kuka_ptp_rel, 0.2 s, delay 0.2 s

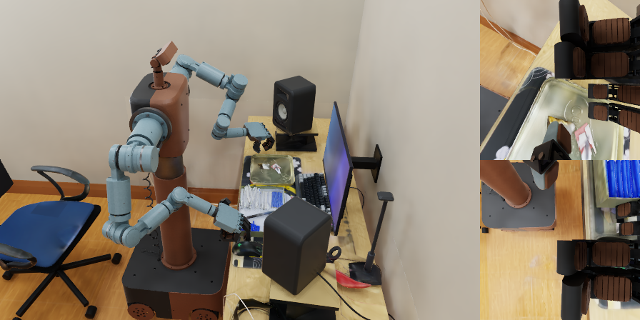R joints 92 -69 31 110 -45 -67 -107, 316 -286 37, -39 16 -90, -80 42 43, 101, tips -76 -57 119, -104 -169 115, -82 -187 109, -14 -82 62, 5 -92 53. L joints -155 -97 16 85 1 -125 81, 415 269 89, -18 7 -98, 61 79 -6, 39, tips -73 77 106, -77 126 112, -53 136 111, -12 82 60, 8 92 54. Camera 495 -1561 1272, -9 82 -56, 99 10 0

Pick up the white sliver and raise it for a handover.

R: PTP_REL {A1 0.00, A2 -0.05, A3 -0.02, A4 -0.02, A5 -0.06, A6 -0.06, A7 0.01}
R: GRIP(101.1)
L: GRIP(42.2)
